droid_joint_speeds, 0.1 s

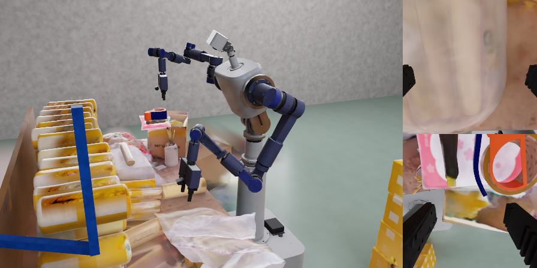R joints 31 10 11 -119 101 106 48, 359 -524 414, -1 0 -100, -13 -99 0, 50. L joints 42 95 -63 -106 -3 122 -31, 466 315 174, 17 0 -99, 4 -100 0, 82. Base. Head -11 60. Camera 866 1665 975, -31 -89 -34, -94 33 0

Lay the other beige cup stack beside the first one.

[0.00, 0.00, 0.00, 0.00, 0.00, 0.00, 0.00, 0.39, -0.55, 0.00, -0.27, 0.78, -0.01, -0.31, -0.19, 0.00, 0.000, 0.000, 0.01, 0.00, 0.00]
